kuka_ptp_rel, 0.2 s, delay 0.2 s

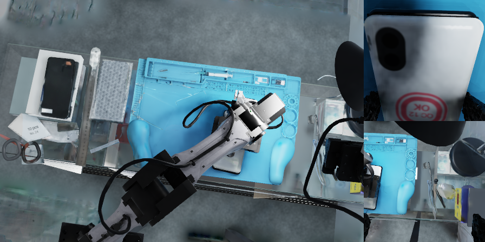R joints -12 78 100 -84 -7 -13, 279 -268 322, 48 2 -88, 4 -100 0, 94. L joints -44 129 100 -60 -1 -40, 314 -69 23, 2 1 -100, -8 -100 -1, 77. Camera 135 42 1142, 18 3 -98, 14 -99 0

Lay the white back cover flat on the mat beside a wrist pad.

L: PTP_REL {A1 -0.02, A2 0.06, A3 0.90, A4 -0.86, A5 0.00, A6 -0.01}
L: GRIP(89.0)
